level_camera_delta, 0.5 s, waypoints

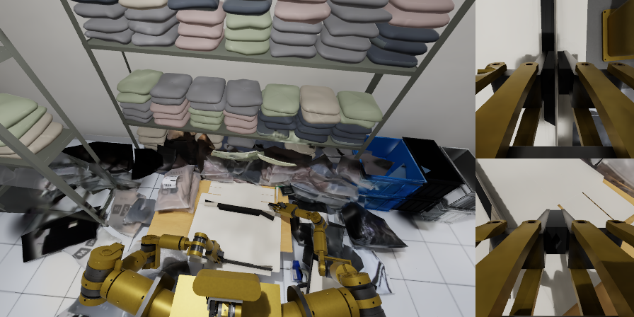R 276 1349 709, -55 64 54, 69 -1 72, 0. L -64 1378 342, 24 97 -5, -17 0 -98, 3. Camera 1418, 2 76 65, 100 -3 0

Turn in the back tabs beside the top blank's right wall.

R497514421500500501500 L502500498500501500497
